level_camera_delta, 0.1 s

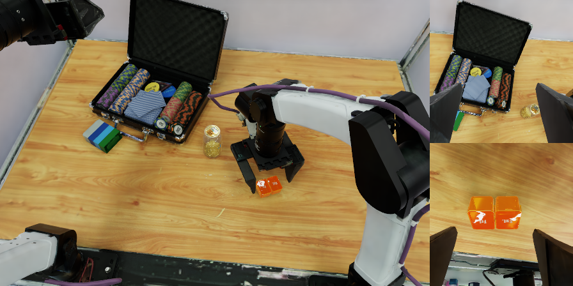R 137 676 335, 4 100 -6, 95 -2 31, 87. L -226 298 443, 28 21 94, 94 -25 -22, 87. Camera 719, 0 84 55, 100 0 0

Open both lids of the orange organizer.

R501505502506501504500 L500500500
